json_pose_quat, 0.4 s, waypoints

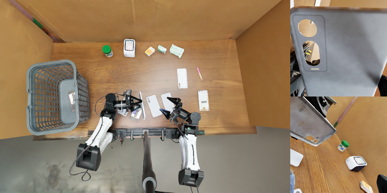R 208 -120 230, 50 86 -2, 70 -40 59, 92. L 212 39 214, 6 -99 -12, 29 -10 95, 81. Camera 141 1 1019, 15 0 -99, 0 -100 0
{"right": {"position": [0.208, -0.120, 0.230], "rotation": [0.141, -0.477, -0.531, -0.686], "gripper": 0.092}, "left": {"position": [0.212, 0.039, 0.214], "rotation": [0.659, 0.737, 0.133, -0.075], "gripper": 0.081}}

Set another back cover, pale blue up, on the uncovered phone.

{"right": {"position": [0.216, -0.154, 0.202], "rotation": [0.110, -0.635, -0.405, -0.648], "gripper": 0.079}, "left": {"position": [0.213, 0.043, 0.202], "rotation": [0.624, 0.775, 0.100, -0.012], "gripper": 0.077}}
